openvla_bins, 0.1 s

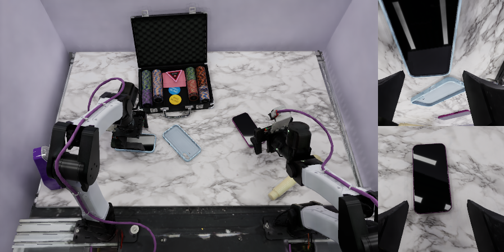R 267 31 1004, -32 -48 81, 93 -32 18, 86. L -171 41 1027, 2 43 90, 7 -90 43, 86. Camera 954, 0 -50 -87

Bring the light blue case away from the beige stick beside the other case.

128 128 128 128 128 128 255 127 129 129 128 128 128 255
